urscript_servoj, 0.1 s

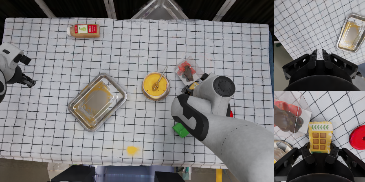R joints -4 21 -2 -140 5 161 -22, 479 -307 21, 1 1 -100, -55 -84 -1, 73. L joints -9 4 26 -135 -2 138 -1, 485 393 172, 0 0 -100, -43 -90 0, 20. Camera 347 -50 911, 17 1 -99, 7 -100 0
servoj([-0.0629, 0.3697, -0.0434, -2.4441, 0.0809, 2.8173, -0.3858]) # right
rq_move(37) # right
servoj([-0.1600, 0.0623, 0.4454, -2.3549, -0.0369, 2.4115, -0.0248]) # left
rq_move(195) # left

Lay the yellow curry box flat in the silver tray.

servoj([-0.0445, 0.2701, -0.0687, -2.4425, 0.0456, 2.7074, -0.3508]) # right
rq_move(158) # right
